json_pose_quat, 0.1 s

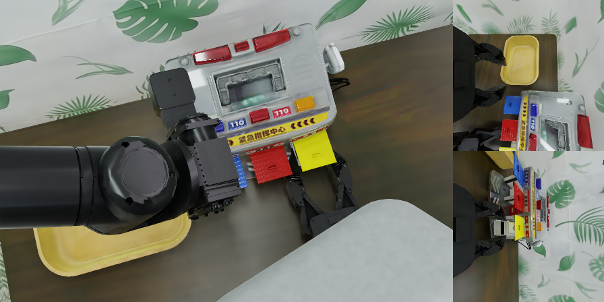R 302 -131 48, 97 -3 -25, -3 -100 0, 44. L 277 100 152, 3 23 -97, 0 -97 -23, 55. Camera 165 51 1013, 18 -6 -98, -29 -96 0
{"right": {"position": [0.302, -0.131, 0.048], "rotation": [0.008, 0.792, -0.014, 0.611], "gripper": 0.044}, "left": {"position": [0.277, 0.100, 0.152], "rotation": [0.114, -0.993, 0.003, -0.016], "gripper": 0.055}}

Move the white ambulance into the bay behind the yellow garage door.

{"right": {"position": [0.312, -0.131, 0.047], "rotation": [0.008, 0.791, -0.013, 0.612], "gripper": 0.030}, "left": {"position": [0.278, 0.100, 0.152], "gripper": 0.056}}
